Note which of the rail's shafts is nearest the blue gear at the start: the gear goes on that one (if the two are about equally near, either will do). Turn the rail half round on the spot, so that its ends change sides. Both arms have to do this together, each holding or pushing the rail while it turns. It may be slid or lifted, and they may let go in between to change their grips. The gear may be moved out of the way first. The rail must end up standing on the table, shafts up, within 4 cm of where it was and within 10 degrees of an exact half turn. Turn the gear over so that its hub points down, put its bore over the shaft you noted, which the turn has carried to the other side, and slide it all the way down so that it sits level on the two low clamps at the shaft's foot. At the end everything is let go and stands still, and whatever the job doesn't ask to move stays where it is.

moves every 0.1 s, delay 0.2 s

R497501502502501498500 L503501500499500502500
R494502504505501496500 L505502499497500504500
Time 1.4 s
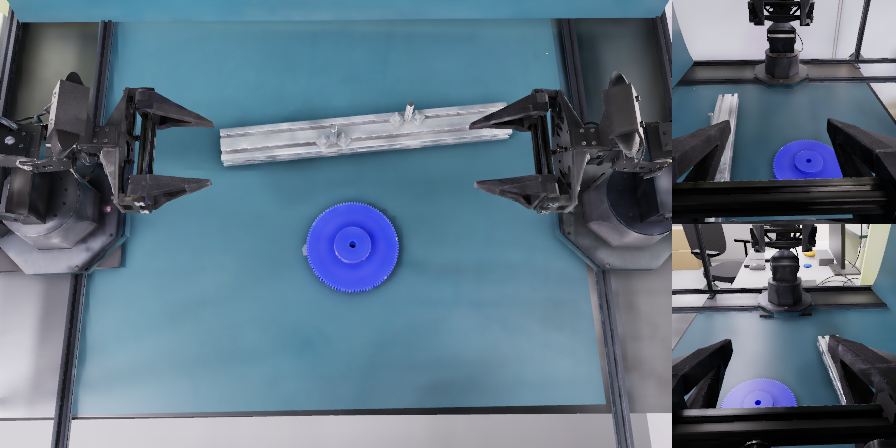C574 R544669326400508497497498600073 L463667325600507501501499400073

R488504509509502492500 L512502499494500507500
R483502514512503489500 L517499498491500509500
R481503517514504487500 L520500498490499510500
R481503517515503486500 L520500498490499511500
R481504517515502486500 L520500499490498511500
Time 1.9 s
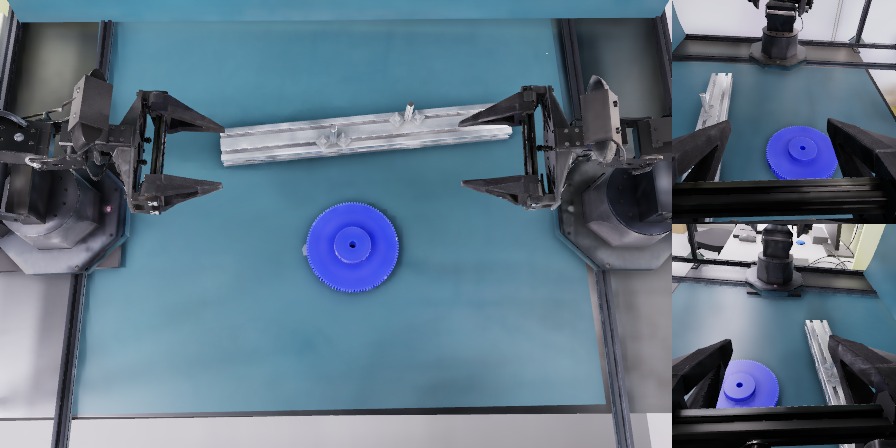C574 R539673329403524502498483598073 L467671325598521500502491400073

R482504517514501485500 L520501500490497511500
R483504518514500485500 L520502501490496511500
R484505518513498485500 L520502501491495511500
R485505519511498485500 L520503503492493512500
R486504519508498485500 L520502504493493512500
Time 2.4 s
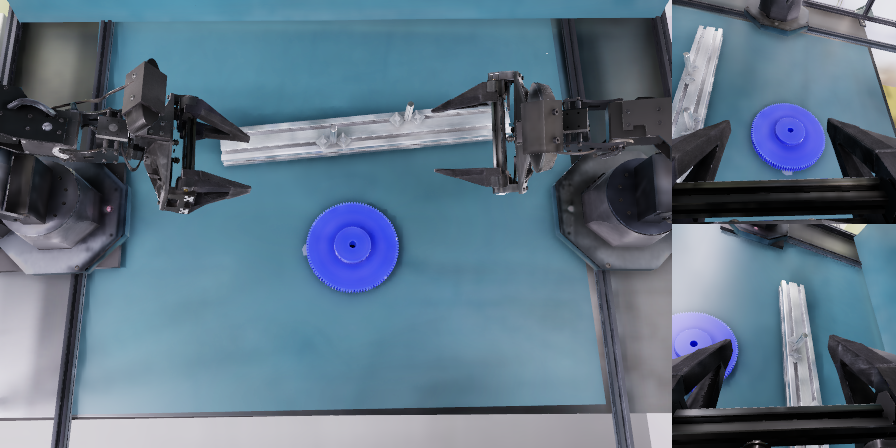C574 R532679336412547510488459590073 L475676325591541500511475404073

R487506518508497485500 L519503504495494511500
R487505518509495485500 L519502505494493511500
R489506517508494485500 L518504506493491511500
R490506518508493485500 L518504506493490511500
R492506518507492485500 L517504506494489510500
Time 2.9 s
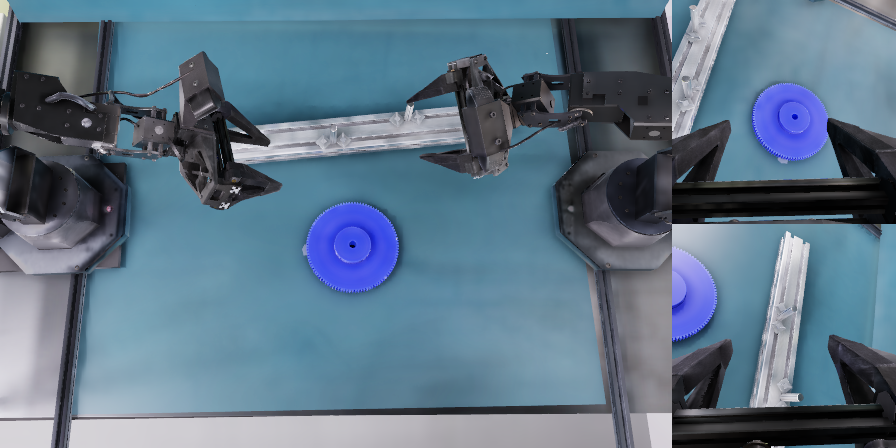C574 R528685343426566512470451582073 L482681327582558505527469409073

R493506519506492485500 L515504506495489510500
R494505518504491485500 L515505507496489510500
R495505518503490485500 L514505507496488510500
R497505518502488486500 L513505508497486509500
R498505518502488487500 L513505509497486509500
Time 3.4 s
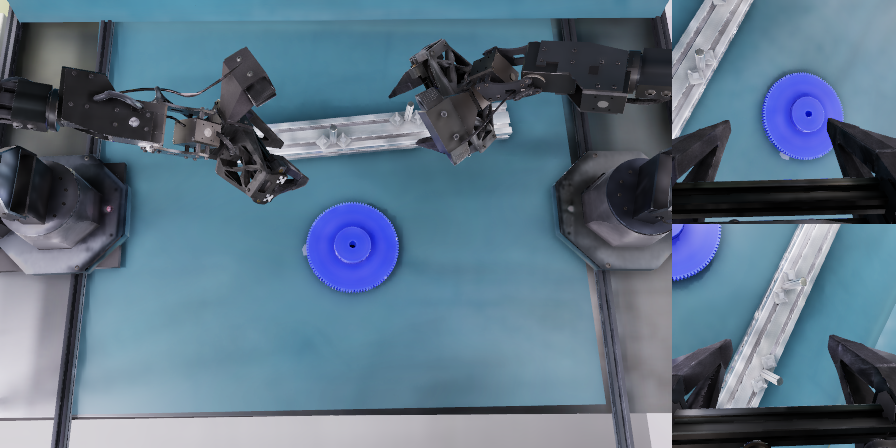C574 R525692350445583510444454569073 L488688331567573512550468420073

R499505518500487487500 L513504509498485509500
R499505516499486487500 L512504511499485508500
R500504516498486488500 L511504511500484508500
R501503516497486489500 L511504511500484507500
R502503515496485490500 L511503511501483506500
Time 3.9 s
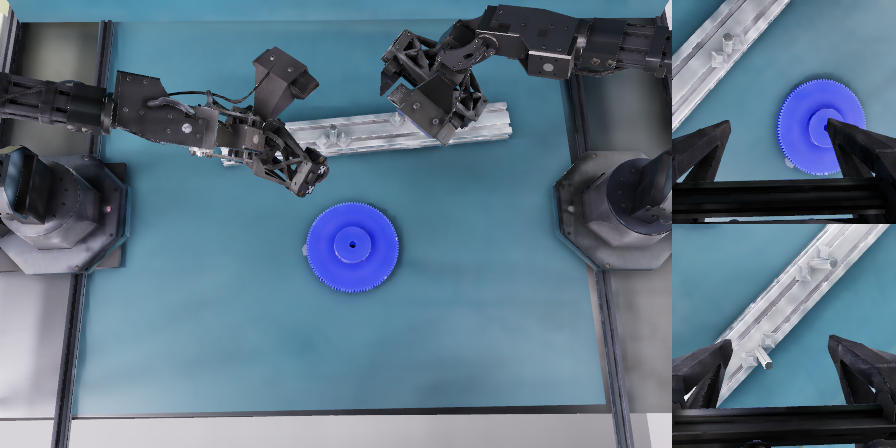C574 R525700358468595500418472549073 L492696336547585524575476438073

R502502515495485490500 L511503512501483506500
R502502514494484491500 L510502512503482506500
R502501514493484492500 L510502513503482505500
R503500514492484494500 L510502513504482504500
R503500513491483494500 L510502514505482504500
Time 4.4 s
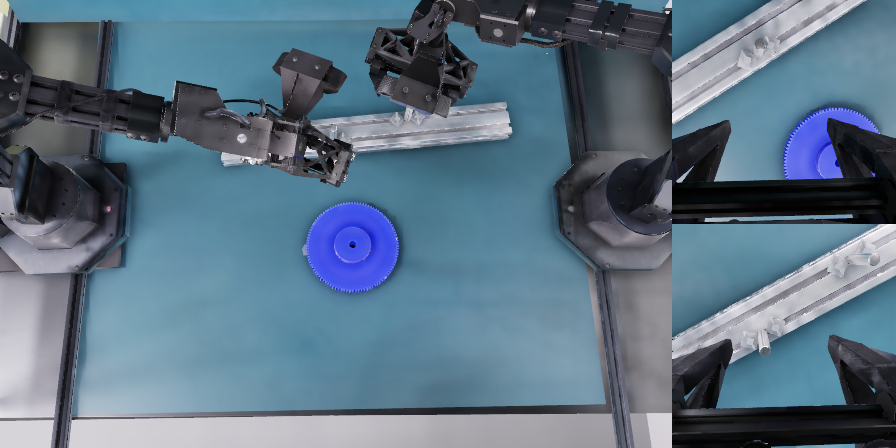C574 R526705363486598488405490529073 L495702341528590534591487460073

R504498513490483495500 L509501514506482503500
R504498512489484496500 L509500514506482503500
R504497512488484498500 L509499513507481502500
R504495511488485499500 L509498513507482501500
R503493507492490500500 L506494509506488500500
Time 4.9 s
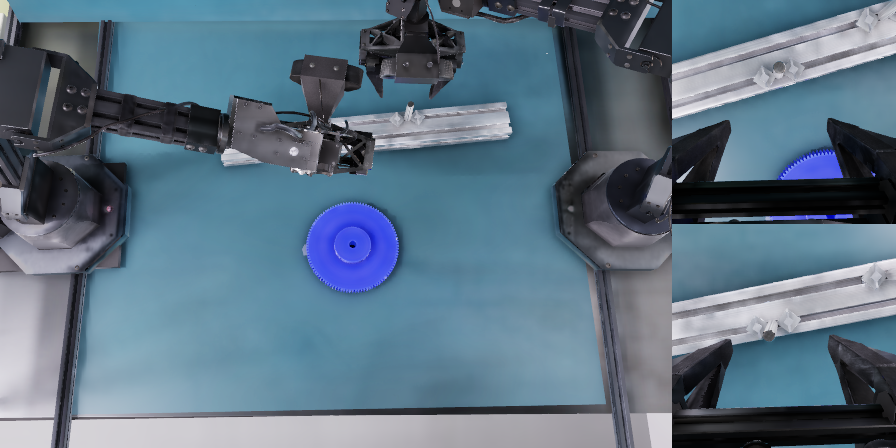C574 R528711369505595469400505498073 L498709347506588547600499490073

R502491506493492501500 L505492508506490500500
R502491506493492501500 L506491507506490499500
R502491507493492501500 L506492507505490499500
R502490506494494502500 L505490505504492498500
R502489506494494503500 L505490506505492498500
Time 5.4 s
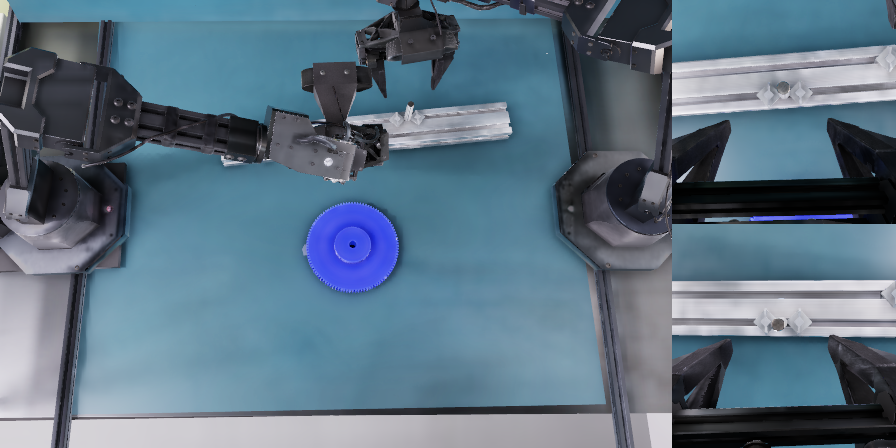C574 R530713371514590458402507481073 L499712350493584554600503508073

R502490505493494503500 L505490507506492498500
R502489505493493503500 L504491507506491498500
R501488504496496502500 L504488505504494497500
R500487503 L503487503502497497500
R499486501 L503485502501499497500
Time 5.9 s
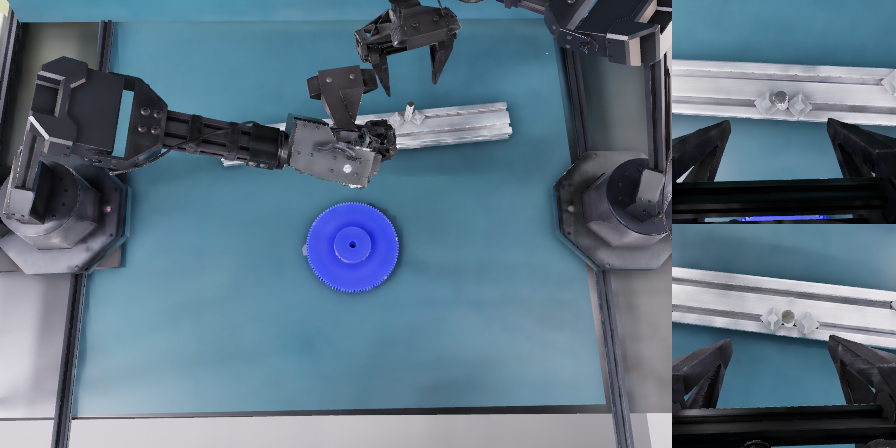C574 R531714373519585451404504471073 L500714352485580558598504520073

R499487501 L502485502501499497500
R499487501 L502485501501500497500
R499487501 L502486500501500497500
R499488501 L502487501501500497500
R499489501 L502488501501500497500
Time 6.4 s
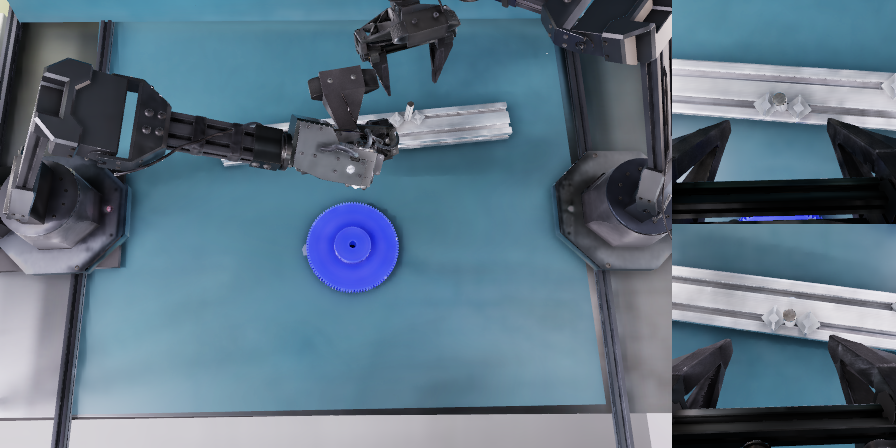C574 R531714373519585450404504471073 L500714352485580558598503520073

R500491501 L501490500
R500495500 L501494500
R500497500 L501496500
hold
hold
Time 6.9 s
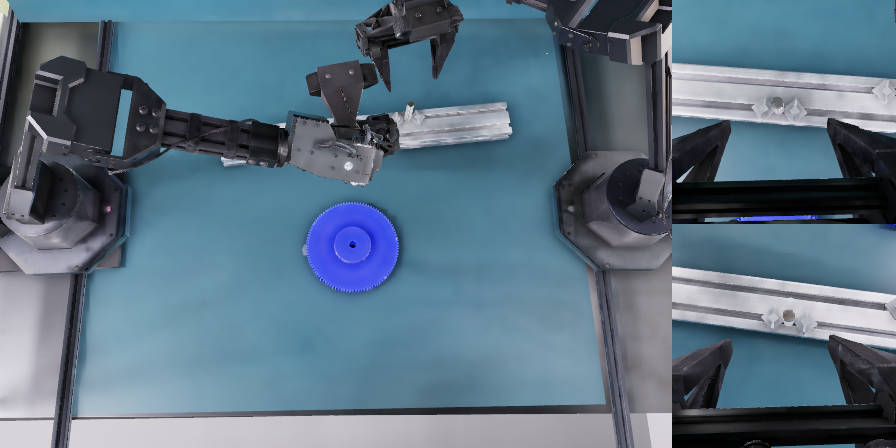C574 R531711374517585451404502471073 L501711352487580559598501521073

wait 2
R498508497 L499508501
R496515493 L497515503
R497522488 L496521506
R499525485 L494524509
R500524484 L493524510
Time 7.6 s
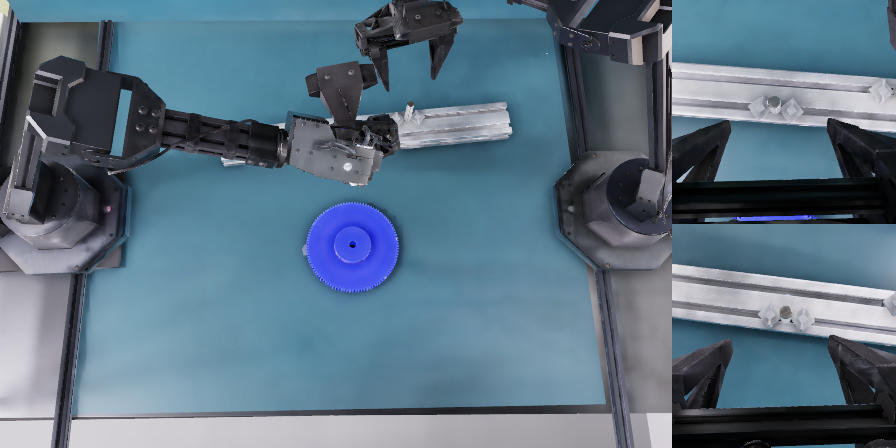C574 R530713374515586451404501472073 L501712352489580559598499520073

R501517487 L493519509500499503500
R501515489498499498481 L493519510500499503481
R502514489498499499481 L493520509500499504481
R502515488499499499489 L494521509500499504489
R502514489 L493521509500499504500
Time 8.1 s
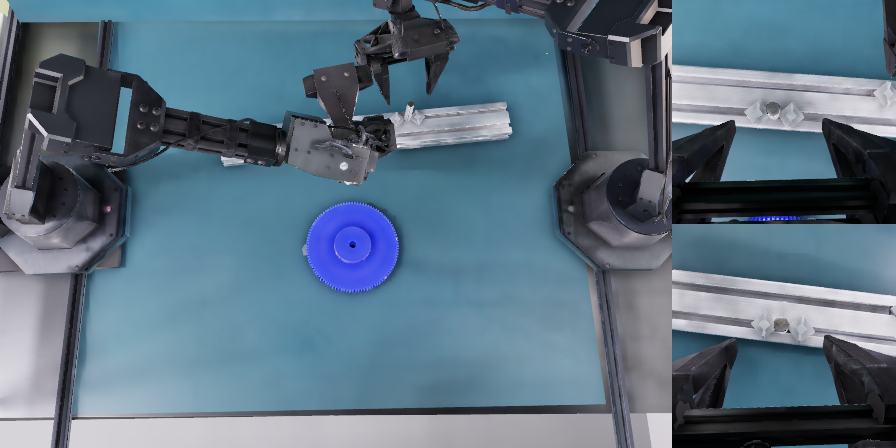C574 R530719371515586451404501472061 L501715354490580559598497520060

R501512489 L493521509500499504500
R501511490499499498493 L493520509500499504493
R501511490499499498493 L492521509500499504493
R501509491 L493518507500499503500
R502508492 L493516505500499503500
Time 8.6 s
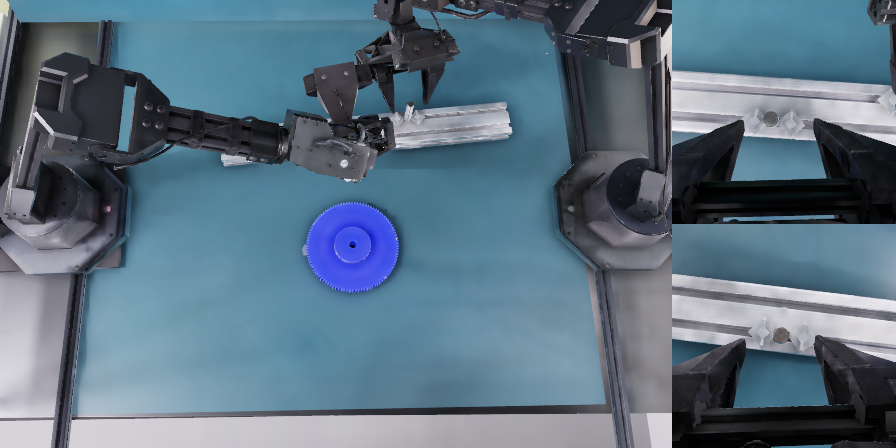C574 R530723369515586451404501472049 L501719357490580559598498519048

R502507493 L493514504500499504500
R501506493 L493514503500499504500
R501505494 L494513503500499504500
R501506493 L494513504500499504500
R501505495 L494510502500499503500
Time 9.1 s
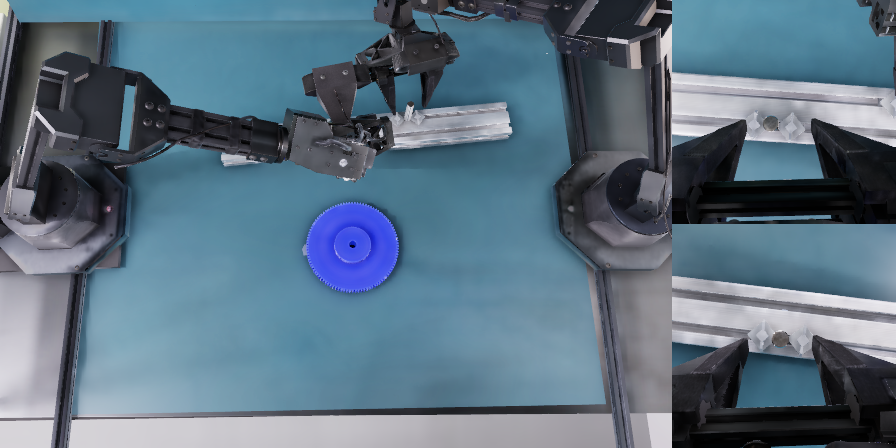C574 R531723368515586451404501472049 L500720357490580559598498520048

R501504496 L496506503
R501503498 L498504501
R501503500
R501503500
hold
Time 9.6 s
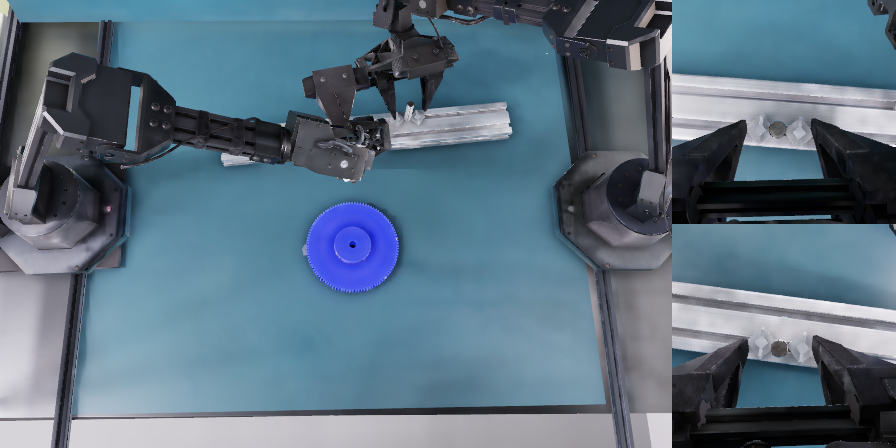C574 R531724367516586451404502471049 L499723358487580559598500520048

hold
hold
hold
R499499501500500501460 L500500500500500500460
R500500500500500501460 L500500501500500500460
R500500500500500500465 L500500500500500500465
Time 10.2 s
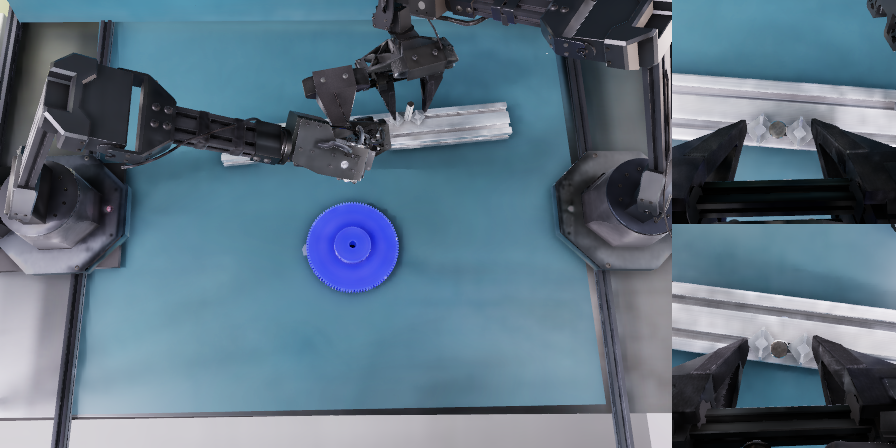C574 R531724366517585451404502471035 L499723358487580559598501521034

R500500501500500500485 L500500500500500500485
R500500500500499500490 L500500500500500500490
R500499501500500500490 L500499500500500500490
R500499501500500500490 L500500500500500500490
R500493500 L500494500
R500487501 L500488500
R500476500 L500477500
R501467500500501500490 L500466500499501500490
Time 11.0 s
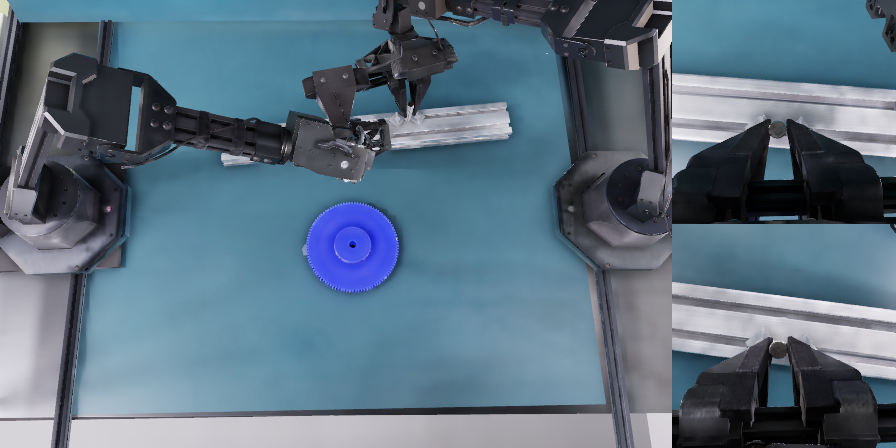C574 R531724366517585450404502471010 L499723358487580559598501521010

R501464491501505501490 L500463496500505499490
R501465484502507502490 L500463492500507498490
R501473475501510502490 L500470486500510497490
R501481469501511502490 L499477482500511498490
R500486467501514502490 L499482483500514498490
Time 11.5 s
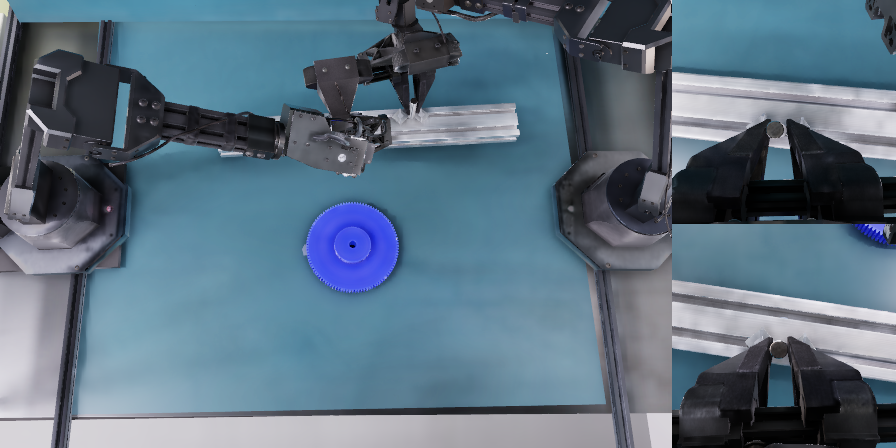C574 R531715361514585449402503479010 L499714356490580559599502514010

R500488467501516502490 L499485486501516498490
R500490469501519502490 L501486492501519497490
R499491471501521502490 L502487497501521498490
R497492476501523502490 L503488504500522498490
R496493480501523502490 L503487508500522498490
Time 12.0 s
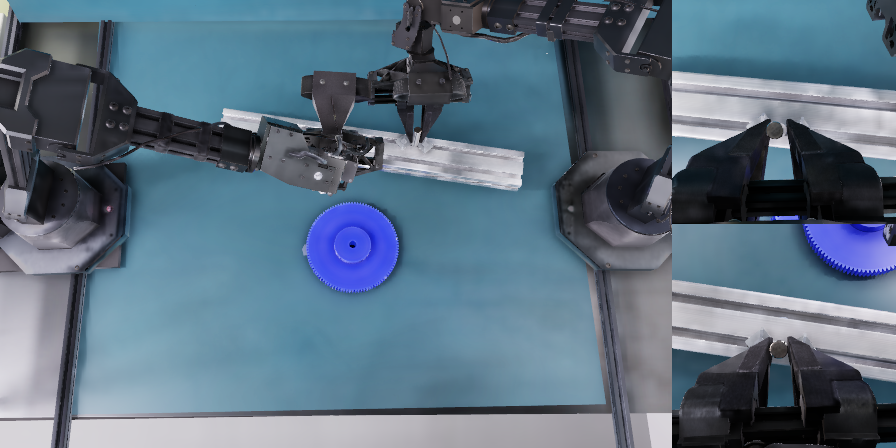C574 R532714348501585448400504504010 L499713351505580559599502489010

R495492483501524502490 L504489513500522498490
R493493485501524502490 L505488514500522497490
R491493486500524502490 L506489514500522497490
R490493486500524503490 L506489513500522497490
R489493486500524503490 L508488512500522497490
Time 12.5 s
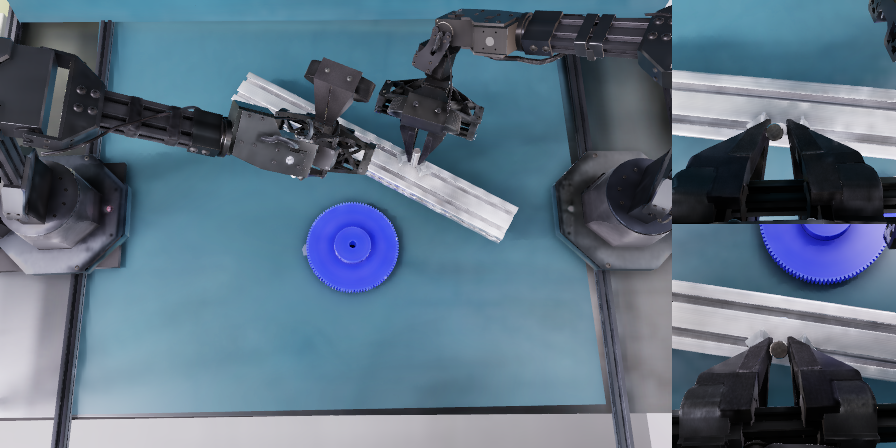C574 R530713340484586452408504538010 L501713354524581553589503455010

R487493488501524503490 L509488512500522497490
R487493488501523502490 L509489511500521497490
R485493489500523502490 L510489510500521496490
R484493489500523503490 L511489509499520496490
R483493490501524503490 L512488509499521496490
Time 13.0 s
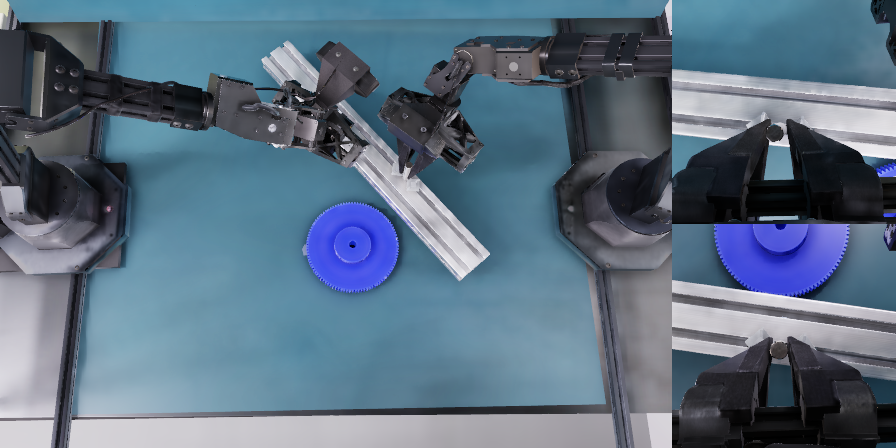C574 R527714336471587461425504566010 L504713358538582542571503429010

R482492492501524504490 L514487508499521496490
R482492493502523504490 L515486508499520496490
R482492496502522504490 L515486507499519495490
R482492497502522503490 L517486506498519495490
R481492499502523503490 L519488505498519495490
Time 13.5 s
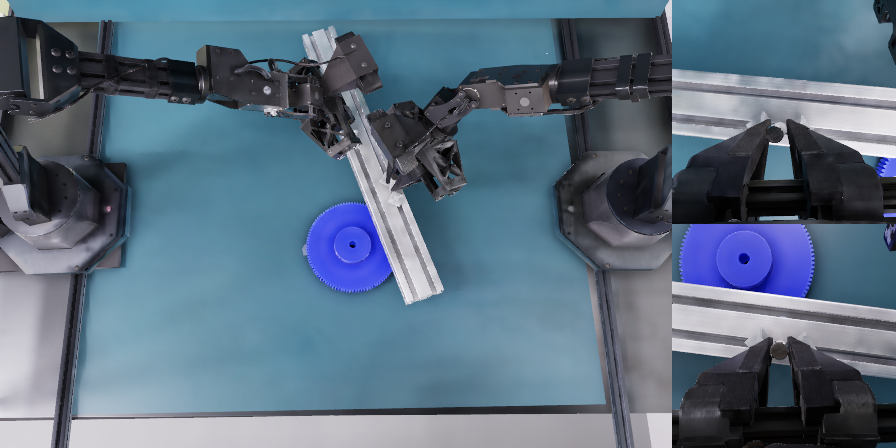C574 R522714331459588475454504588010 L508714361549583525542503409010

R480492501502523503490 L521488504498519495490
R479492502502522504490 L521488503498519495490
R477492504502522504490 L521487502498519495490
R475493505503522504490 L521489500497519496490
R475492507503521503490 L521489498497519496490
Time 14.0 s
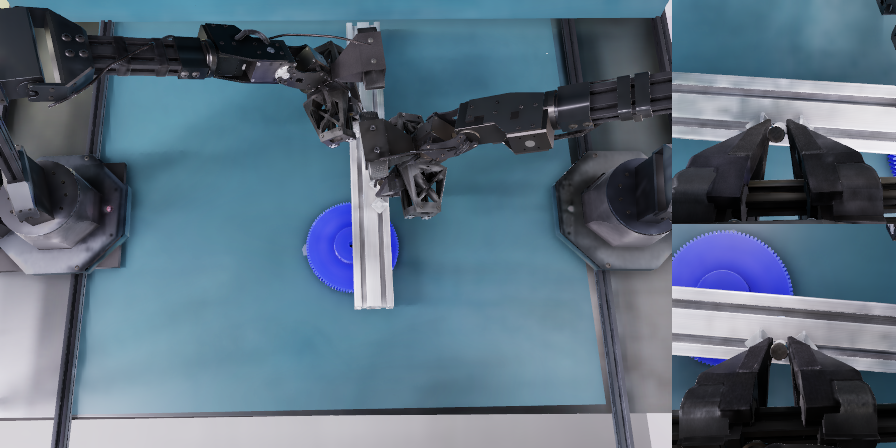C574 R516714329454589494492503600010 L514713362555583504504502400010

R475491508504520504490 L521488496498520496490
R474490510504520504490 L521487494498520496490
R475490512504520504490 L521488491498520496490
R475489513503520504490 L520488489497520496490
R476489514503520504490 L520488487497521496490
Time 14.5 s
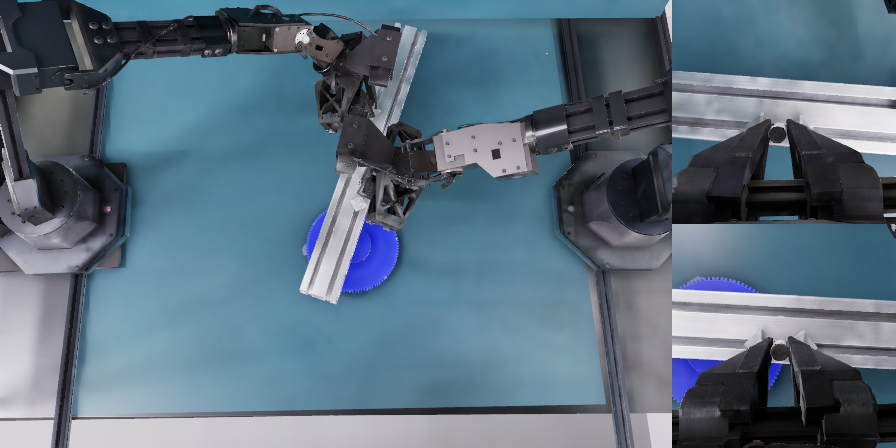C574 R510715331456589513529500596010 L519714362553583485472501404010

R477488517504521504490 L520487486497521497490
R478488520504521504490 L519487484497521497490
R479487521504521503490 L518487482497522497490
R480488526504521503490 L517488484497522497490
R481487530504521503490 L516487485497523496490
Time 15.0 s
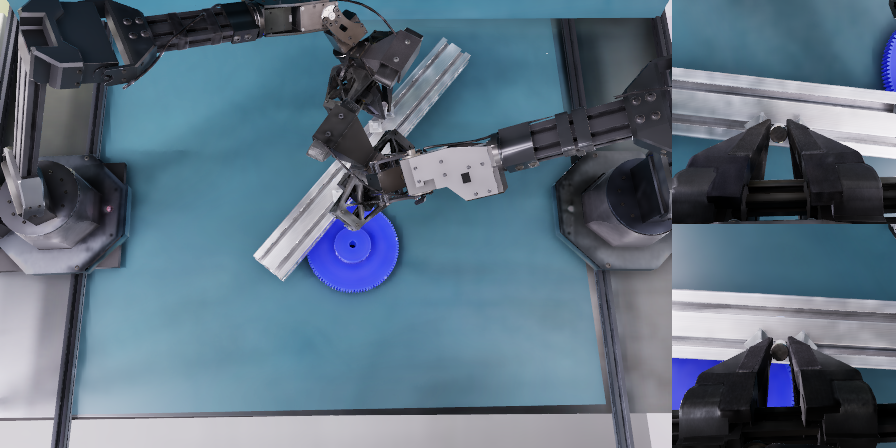C574 R504715334464589528560499580010 L524714360545583467442499418010

R483488537504520503490 L514489491497521497490
R484488544504519503490 L513488496497520497490
R486489549504517503490 L511489502498517496490
R489489550504514503490 L509489505498514496490
R491489540504510504490 L508489500498509496490
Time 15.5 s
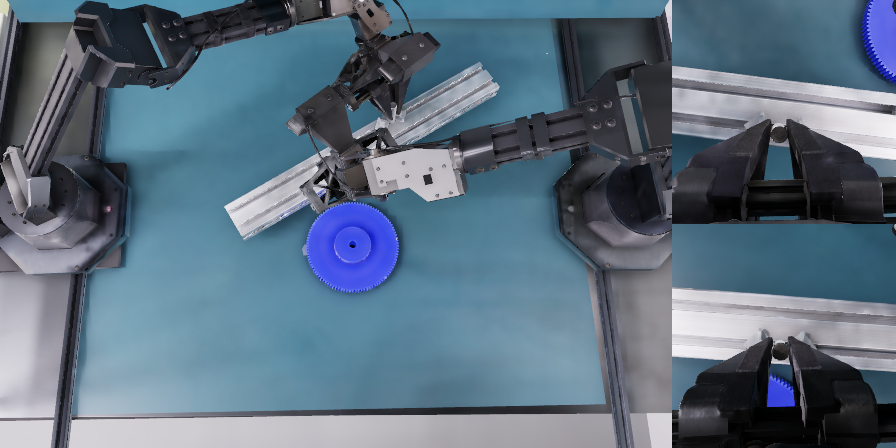C574 R499716342474589539581498559011 L527714361532583454421497439010

R493491537504508503490 L507491498498507497490
R494493534504507503490 L508493496498507497490
R494495535504506503490 L508494498498507496490
R495493533504505503490 L507492496498505496490
R495493528504504503490 L507493492498504496490
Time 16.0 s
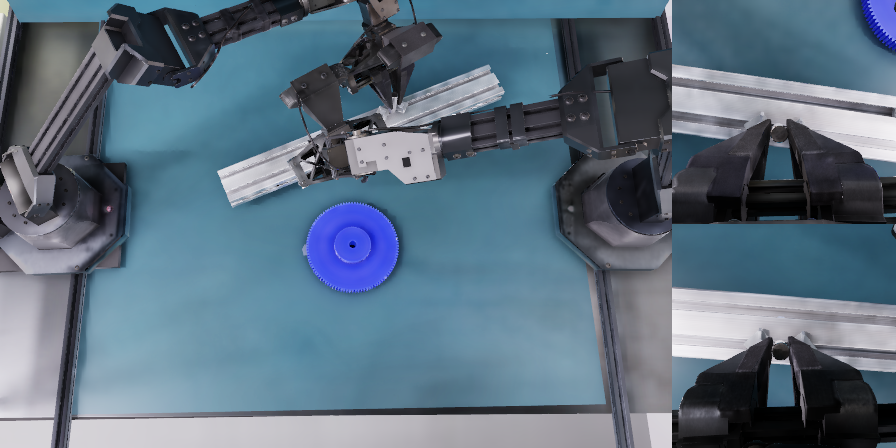C574 R498718350479588542587497550011 L527717366527582450415496447010

R496494524504503503490 L507494490498503496490
R496495522504502503490 L507496488498503497490
R497495522503502503490 L507496488498503496490
R497497521503502503490 L507496488498503496490
R498496521504502503490 L508495487498502496490
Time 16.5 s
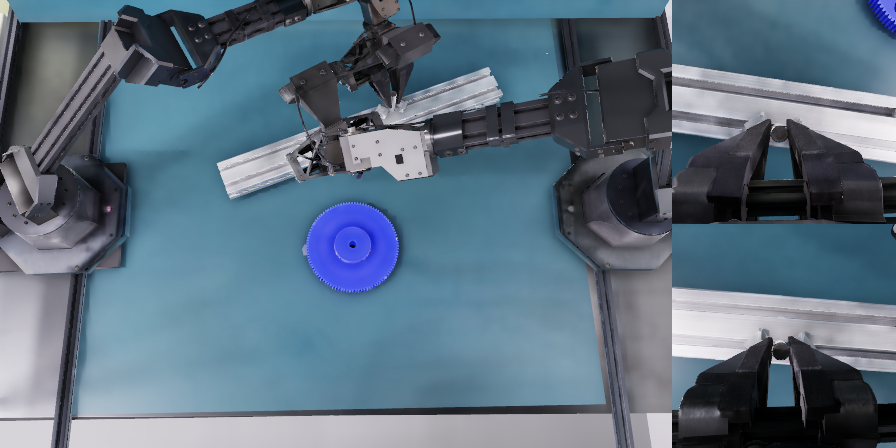C574 R497721352479588542588498548011 L527719367526582450414496449010

R498495519504501502490 L507494487498502497490
R499492518504501502490 L508491486498502497490
R499491518504501502490 L507490487498502496490
R499491518504501502490 L507489487498502496490
R499491518503500502490 L507489486498502497490
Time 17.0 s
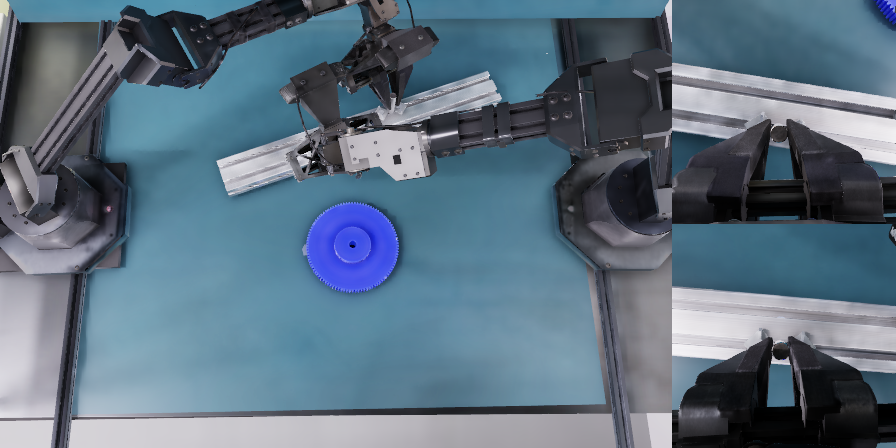C574 R497722353479588543588498547011 L527721367526582450414497449010

R499491516503501501490 L507489487498502497490
R500492513 L506488487498502497490
R501493511 L506489487498502497490
R501493511 L506490487499502497490
R501493510 L506490487499502497490
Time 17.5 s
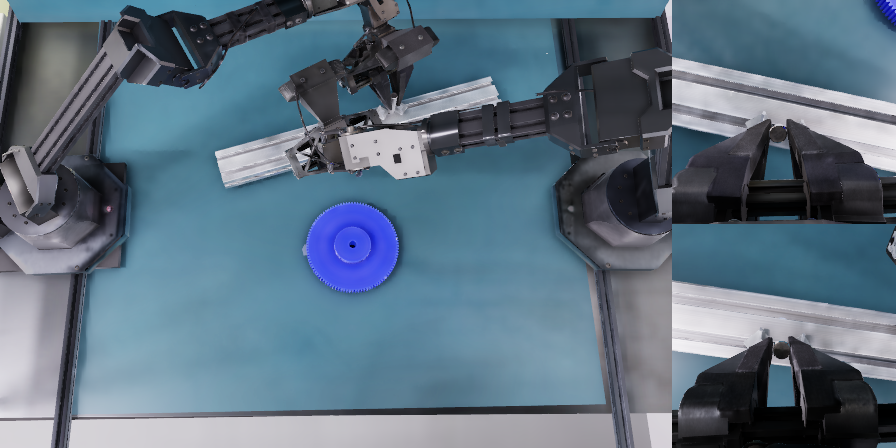C574 R496722354478587544588498548011 L527721367527582450414497449010

R500493509 L505489487499502498490
R500493509 L504489487498503498490
R500493509 L504489487498503498490
R499496513501506501490 L504493484498508498490
R499499517501512501490 L505496481498514498490
R499503517501513501490 L505500480498515498490
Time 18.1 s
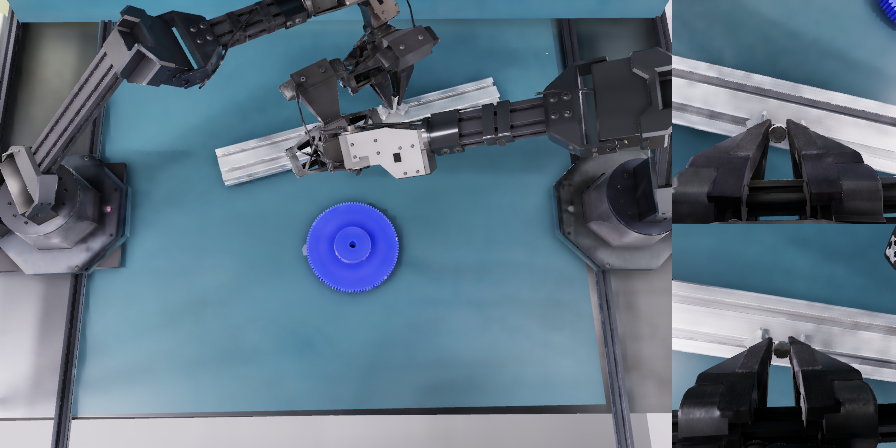C574 R496721355478587545589498546011 L528721367527582449414498450010

R500505516501512500490 L504501480499513498490
R501505514500510500490 L504502479499512499490
R501504512500509500490 L504503478499511500490
R502504511500507500490 L503504480498508500490
R502505510500505500490 L503506480498506500490
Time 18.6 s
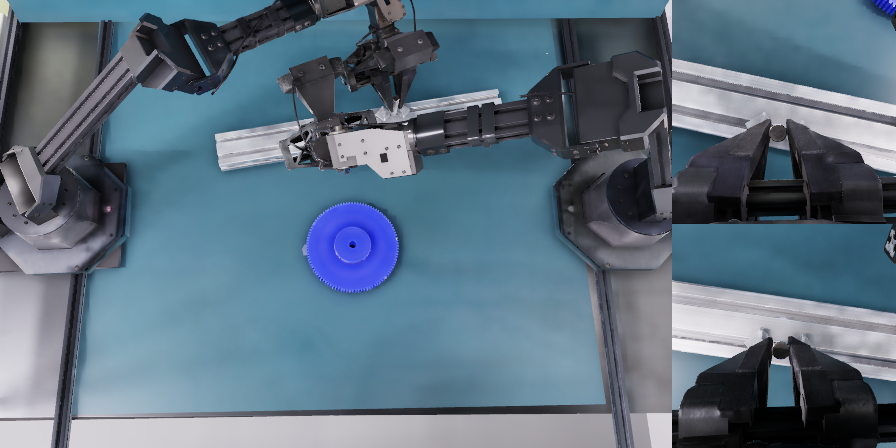C574 R495724358484586548594498535011 L528723366522581446408499462010

R502506510500504500490 L503507480498505500490
R502505510500504501490 L503506480498505500490
R502505510500504500490 L503506480498505500490
R502505510500503500490 L503506480498505500490
R503505510500503500490 L503506480498504501490
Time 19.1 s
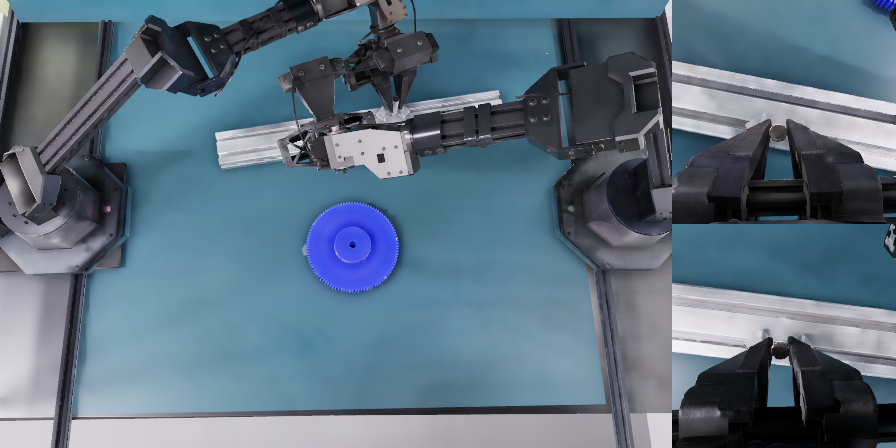C574 R495724358485586548594498533011 L528723366521581446407500463010

R502505510500503500490 L503506480498504501490
R502505510500503500490 L503507480498504501490
R502505510500503500490 L503506480498504500490
R502505510500503500490 L503506480498504501490
R502505510500503500490 L504505480499504500490
R502505510500503500490 L503506480499504501490
R502505510500503500490 L503505480499505501490
R501503505500503500525 L501503490499504501525
R500500500500503500525 L500500500499504501525
R501499496500503500519 L499495504499504500519
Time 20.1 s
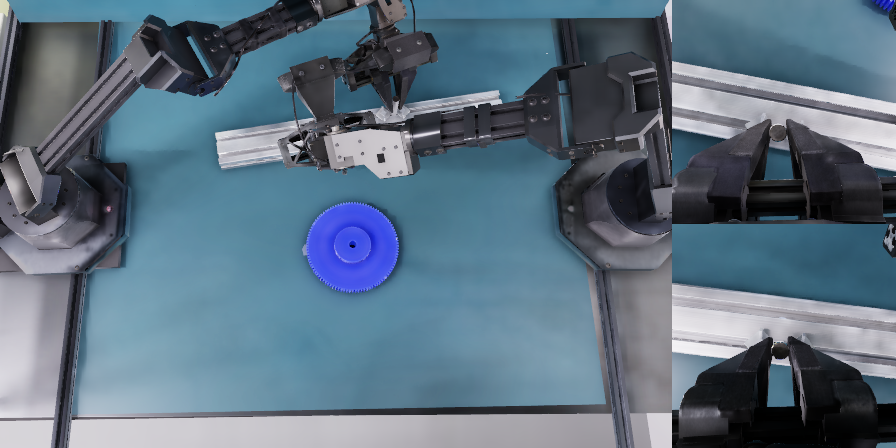C574 R495724359485586549594498533015 L528723366520581445407499464015

R498499483 L499486513
R499493470 L491479521
R502487461498498502500 L484473526500498498500
R501485462498497502500 L485475523500497498500
R507484459497498501500 L482467519502490497500
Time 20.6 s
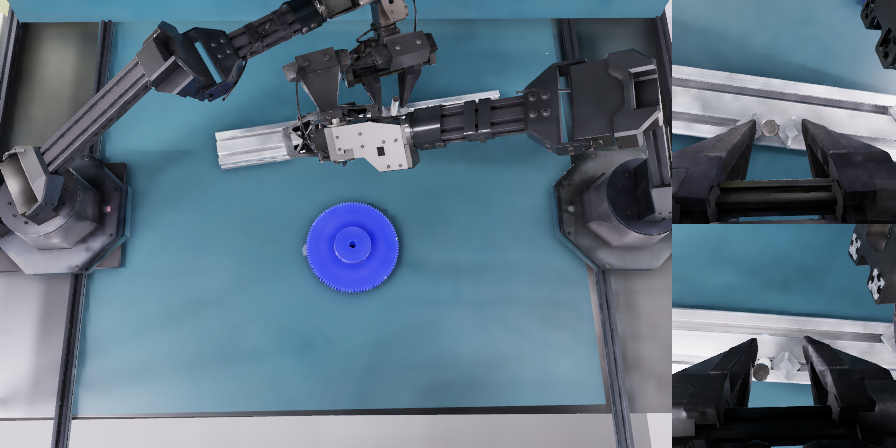C574 R498723361489585551596496528034 L525723368515581443405495468033

R512483458496499501500 L477465515503484497500
R515482455493498500500 L474463512507481498500
R515483454490498500500 L471465510509480500500
R516486456489498499500 L471470505510480502500
R517488456488498498500 L471472501511480503500
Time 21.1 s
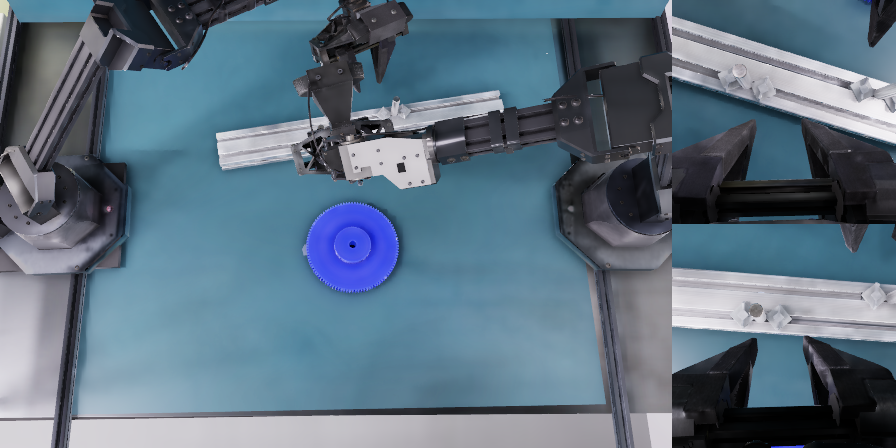C574 R503715350489587548596497528035 L515715374524583449413495451033

R516490456488498498500 L472475498510480504500
R515491456488497498500 L474476495510481504500
R513494456488497498510 L476477490509481505506
R512496456489497498510 L478479487509482506506
R509499456488498498517 L480480486508482506510
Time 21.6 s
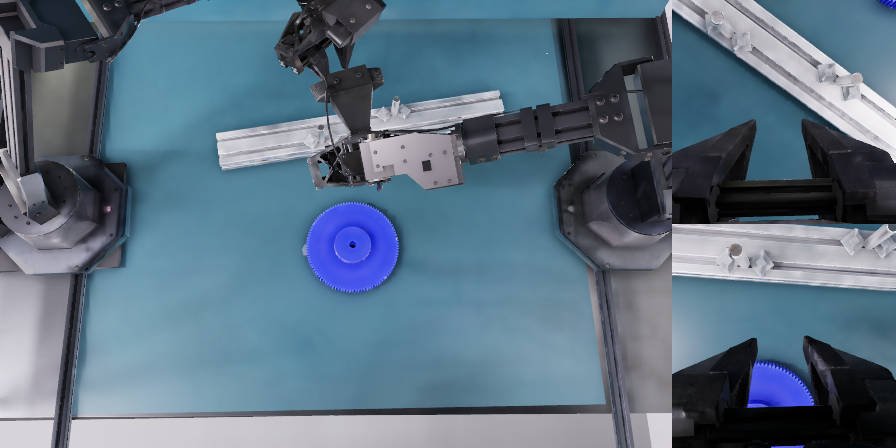C574 R510710339492593536596498528037 L502707374527591470433495425035

R507501457488497497512 L482480485508482506507
R504504459488497497517 L485482486507482507510
R500503459488497498512 L487483485507482507507
R495506460488498499513 L489484485506482508507
R493509460488498498507 L491484485505483508500
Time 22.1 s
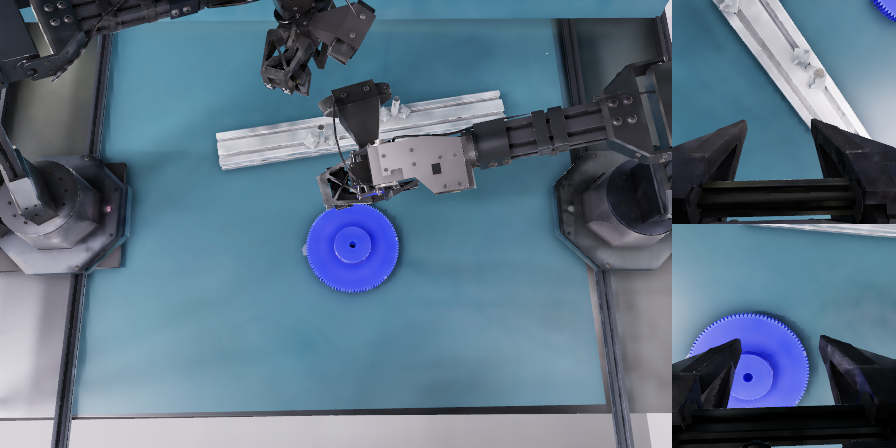C574 R514709328497598521596497529065 L493701367520597489463497407051

R492516462488497497500 L494485487504483509500
R491520463488497497500 L496484489504482509500
R491522467489498498500 L500483493504484507500
R492521471490498498500 L502486495503486506500
R492518475491498498500 L503491497502489505500
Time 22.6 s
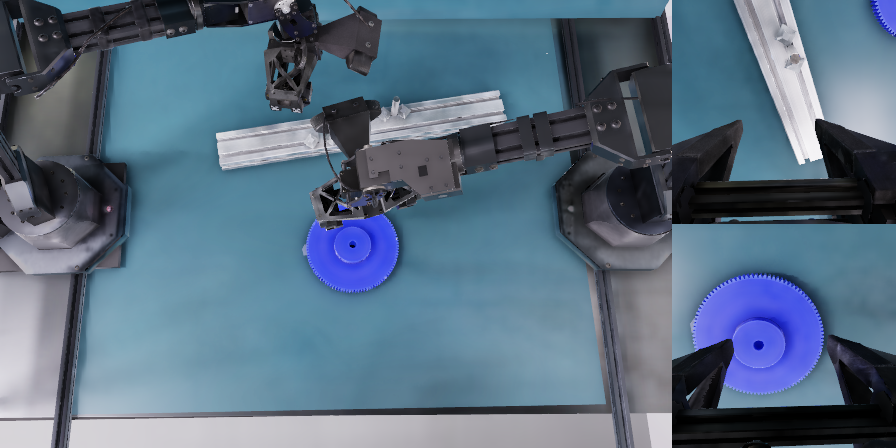C574 R512713320500600509596498529072 L489697362506600497489498401054

R494513478493498499500 L504495499501493503500
R496512482495499500500 L504496500501495501500
R496511483496499500500 L505496501501495500500
R497513484497499499500 L505497501501495500500
R498514485497499499500 L505496501501494500500
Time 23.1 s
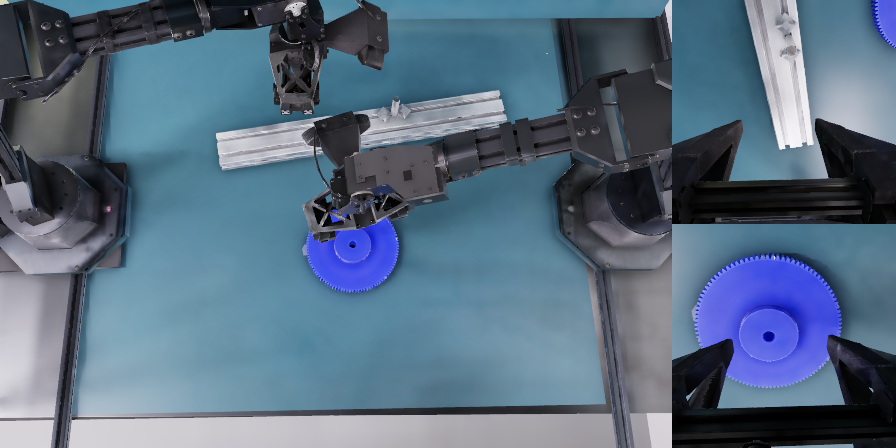C574 R510718317501600502595499530072 L489694360500600499503499400054

R498512484497499500500 L505496501501494499500
R498511484497499500500 L504496501500496499500
R500510484497499499500 L504497502
R501509485497499499500 L504498502
R502507485497499499500 L505498502
